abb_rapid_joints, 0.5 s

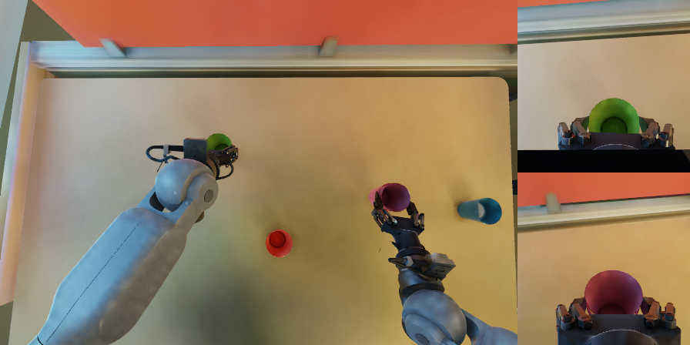R joints 29 38 -103 102 115 17 45, 603 -290 124, 76 -10 -64, -13 -99 0, 75. L joints -25 -68 85 -53 -127 34 -29, 739 179 132, 48 -1 -87, -5 -100 -1, 75. Camera 588 62 808, 11 1 -99, 1 -100 -1
T_ROB_R: MoveAbsJ [28.8,37.6,-102.8,102.1,115.4,17.4,45.0], vmax, fine, tool0;
T_ROB_R: g_MoveTo 75.3;
T_ROB_L: MoveAbsJ [-24.8,-67.7,84.7,-52.5,-127.2,33.9,-28.9], vmax, fine, tool0;
T_ROB_L: g_MoveTo 75.4;

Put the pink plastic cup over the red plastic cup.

T_ROB_R: g_MoveTo 34.9;
T_ROB_L: MoveAbsJ [-27.8,-62.7,88.5,-62.4,-131.3,29.4,-32.2], vmax, fine, tool0;
T_ROB_L: g_MoveTo 34.9;
